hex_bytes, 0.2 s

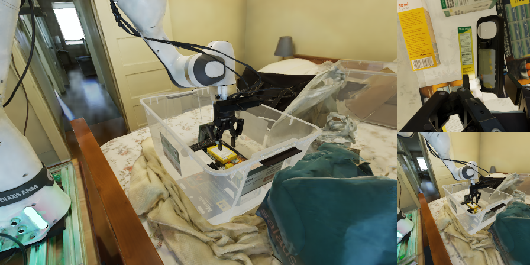R 87 409 603, 7 97 -23, -94 -1 -34, 48. Camera 544, -2 50 86, 100 4 0

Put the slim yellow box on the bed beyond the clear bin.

7F07E186C80880A7DF73A
